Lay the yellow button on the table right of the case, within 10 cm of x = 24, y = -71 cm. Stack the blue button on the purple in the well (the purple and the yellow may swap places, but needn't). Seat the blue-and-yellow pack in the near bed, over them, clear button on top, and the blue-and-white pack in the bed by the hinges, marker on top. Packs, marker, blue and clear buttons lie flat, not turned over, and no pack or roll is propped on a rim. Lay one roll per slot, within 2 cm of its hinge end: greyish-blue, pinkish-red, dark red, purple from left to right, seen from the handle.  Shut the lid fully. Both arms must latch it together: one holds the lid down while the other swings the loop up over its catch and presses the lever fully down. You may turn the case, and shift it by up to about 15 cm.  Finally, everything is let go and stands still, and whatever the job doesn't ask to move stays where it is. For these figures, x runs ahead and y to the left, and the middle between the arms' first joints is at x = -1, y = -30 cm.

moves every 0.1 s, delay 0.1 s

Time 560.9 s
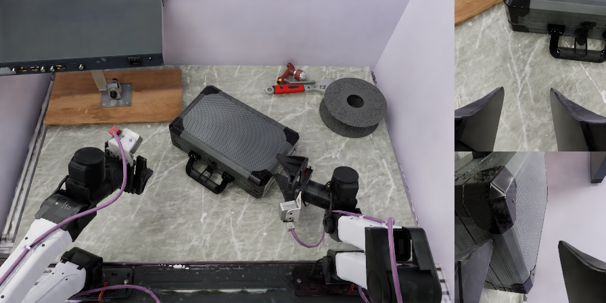C559 R534706362412515545494403521074 L449696357544544578587499451053

R502517487493498500500
R501520487492498500500
R501520488491498501500
R501520489492499501500
R501519489492499501500
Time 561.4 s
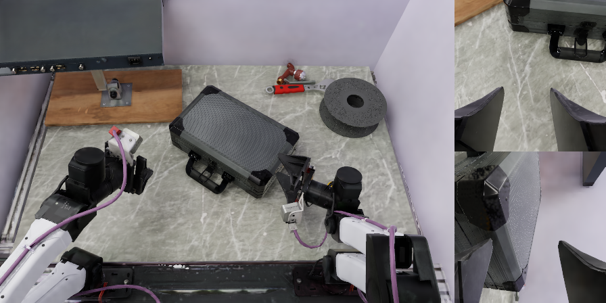C559 R535705361411514544493402518074 L449696357544544578587499451053

R501518491492499500500
R500510495495500500500
R500505498
R500502499
hold
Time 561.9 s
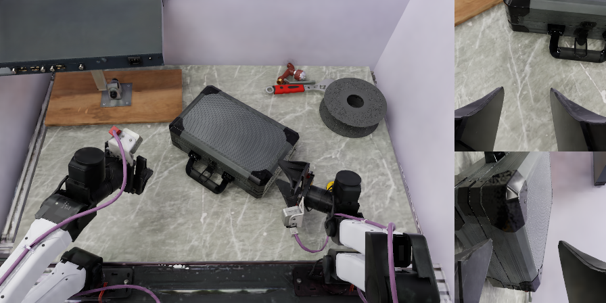C559 R535709358411517542494403525074 L449696357544544578587499451053

hold
hold
hold
hold
hold
R500498500499501500460 L505502500500501500460
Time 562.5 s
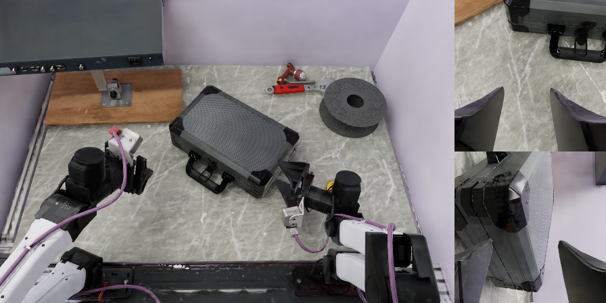C559 R535710358411517542494404526074 L449696357544544578587499451053

R501497500498501501460 L509503501500501500460
R502495499495503501460 L517506502501502499460
R503495500492505502479 L521506504502501499485
R503492499488507502484 L528506506503500497492
R505491501485509503494 L532510507503499496500
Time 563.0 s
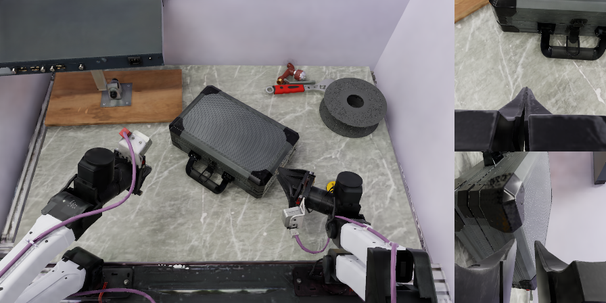C559 R536708357411517543495404527018 L455697356547546575585501447000

R505490502481510503500 L534513508503499496500
R506487503479511504500 L533515508503498496500
R506487504476513504500 L533515508503498495500
R506488503474515505500 L533514508504497495500
R506489504473517505500 L533515509504498494500
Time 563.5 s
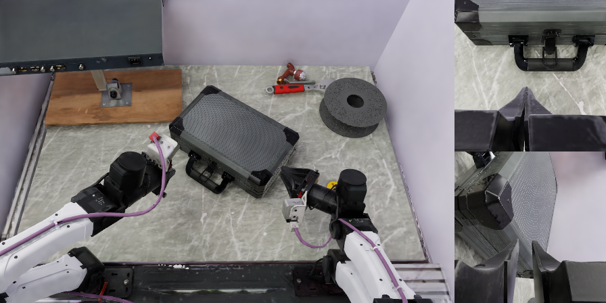C559 R537702356415521549502410543016 L470702357551545573581502442000

R506489505472518506500 L533517508504498494500
R506489508473520506500 L528523508504498494500
R506488510474521506500 L524528506504498494500
R505487512476522506500 L514532505504497494500
R505487514477523506500 L507532504504496494500
